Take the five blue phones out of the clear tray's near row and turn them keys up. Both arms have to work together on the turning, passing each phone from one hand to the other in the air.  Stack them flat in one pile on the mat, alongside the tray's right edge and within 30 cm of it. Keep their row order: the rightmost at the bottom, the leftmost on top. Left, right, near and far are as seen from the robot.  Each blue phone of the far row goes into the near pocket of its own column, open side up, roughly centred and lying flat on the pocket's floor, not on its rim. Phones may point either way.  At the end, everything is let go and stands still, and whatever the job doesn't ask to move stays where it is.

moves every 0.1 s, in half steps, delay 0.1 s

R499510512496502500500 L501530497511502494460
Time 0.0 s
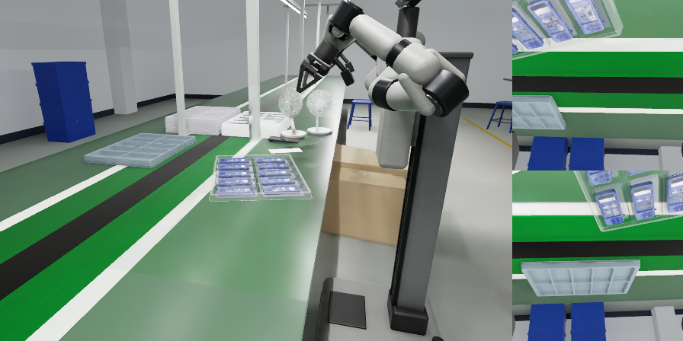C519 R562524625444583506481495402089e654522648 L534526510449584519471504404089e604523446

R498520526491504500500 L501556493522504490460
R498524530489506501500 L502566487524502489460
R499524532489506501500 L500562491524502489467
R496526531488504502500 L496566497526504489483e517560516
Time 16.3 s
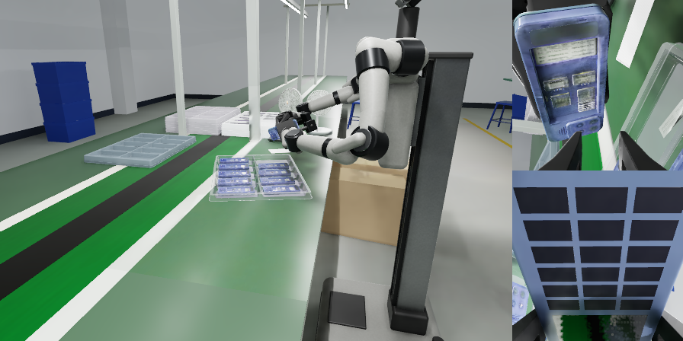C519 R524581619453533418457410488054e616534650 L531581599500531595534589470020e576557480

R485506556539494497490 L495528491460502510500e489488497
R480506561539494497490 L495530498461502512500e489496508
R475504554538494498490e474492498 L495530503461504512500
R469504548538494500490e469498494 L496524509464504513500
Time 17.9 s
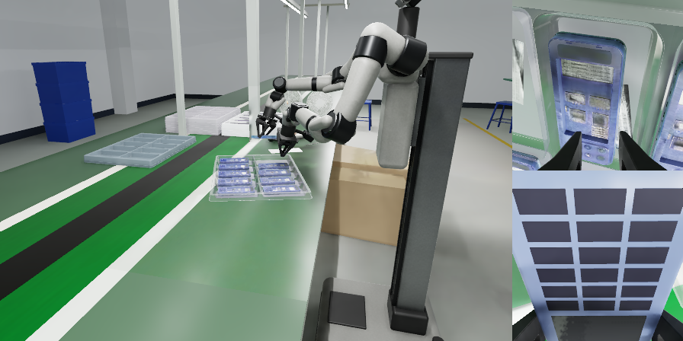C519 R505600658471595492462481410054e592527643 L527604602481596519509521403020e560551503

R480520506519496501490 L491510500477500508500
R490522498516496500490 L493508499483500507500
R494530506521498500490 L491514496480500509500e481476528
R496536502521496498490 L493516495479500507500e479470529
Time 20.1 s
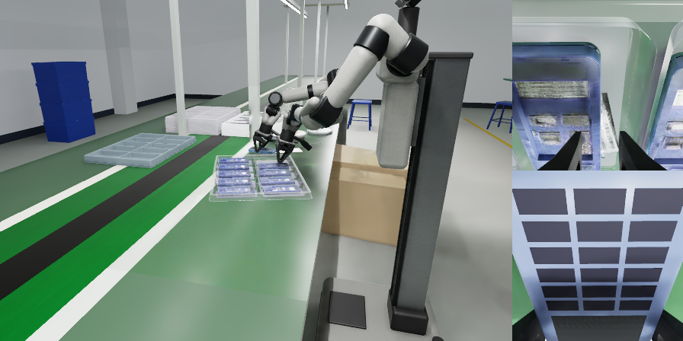C519 R502614660471595511465500406054e587530637 L524611601474597498507500400020e553542514

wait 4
R498506501 L496510502
R497512504 L495518503
R497514504 L497518504
R497508504 L501510506
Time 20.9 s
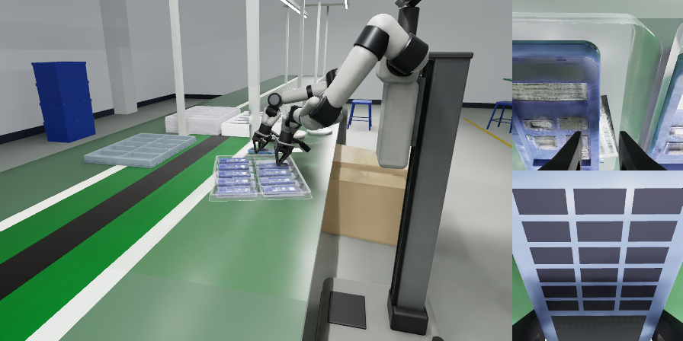C519 R502616660471595510466500406054e585529636 L523613601474597498508500400020e553542515

R496506502e485482492 L500510504
R496508502e484480491 L499512503e497492506
R498508501 L498512501e496492505
R496510497 L498510501
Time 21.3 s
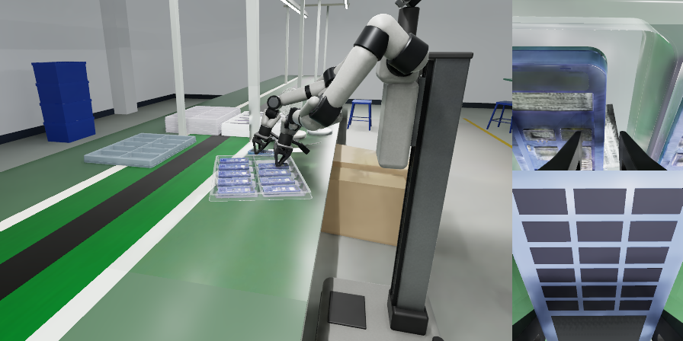C519 R501618661471595511466500406054e582528634 L522616601474597498508500400020e553542516

R500510500 L500506504
R503506501 L502504504
Re495490498
Re495490498
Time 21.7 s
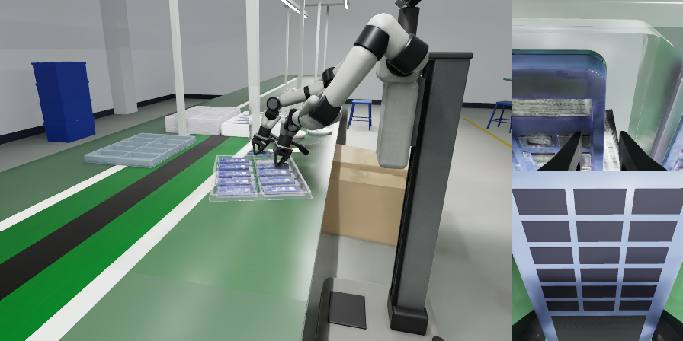C519 R501618661470595510466499406054e581528633 L522616602474597498508500400020e553541516

hold
hold
hold
hold
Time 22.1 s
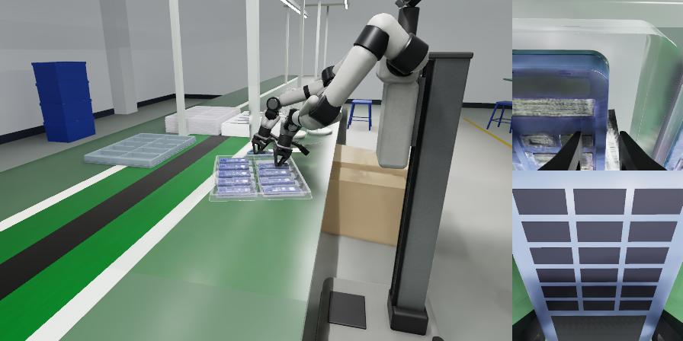C519 R501618661470595511466500406054e580527632 L522616602474597498508500400020e553541517

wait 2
R501504502
R501508502
R500500500
R500500500
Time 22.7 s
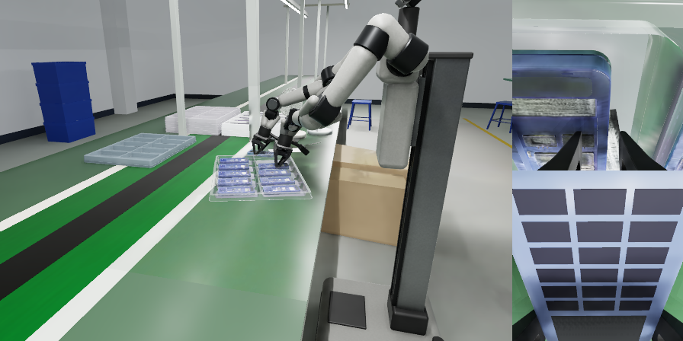C519 R501618661471595510465499406054e580527632 L522616602474597498508500400020e553541517

hold
hold
hold
R500502500500500500526 L499500498500500500480
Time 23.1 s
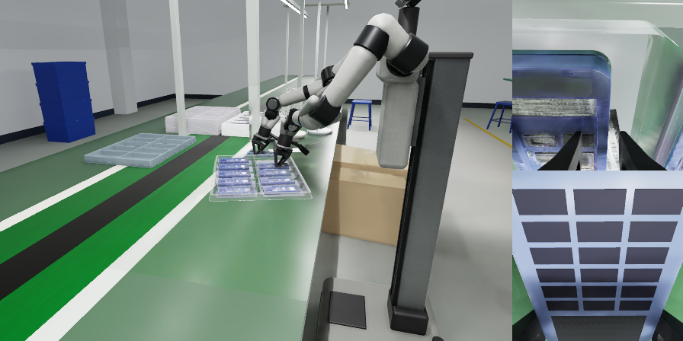C519 R501618661471595510465499406054e580527632 L522616602474597498508500400020e553541517

R500502500500500500526 L499500498500500500480
R500500500500500500522 L500500500500500500494
R501500502500500500505
hold
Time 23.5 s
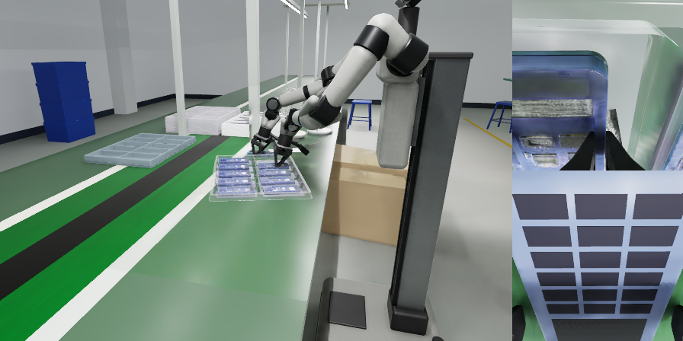C519 R501619661471595510465499406078e580526632 L522616602474597498508500400005e553541516

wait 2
R500476500491500500500 L499488498506500499496
R499452498485502501500 L501478497510500497496
R503436501474506503500 L498472496521498493496
R504430503468506504500 L496470497533496489496
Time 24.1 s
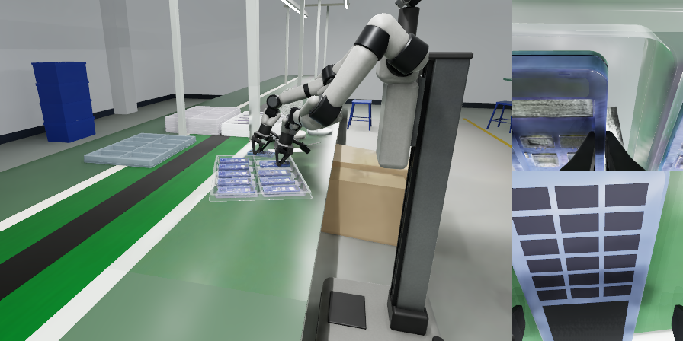C519 R501613659470595500464489407078e581524634 L524613603476597506507508401005e553541512

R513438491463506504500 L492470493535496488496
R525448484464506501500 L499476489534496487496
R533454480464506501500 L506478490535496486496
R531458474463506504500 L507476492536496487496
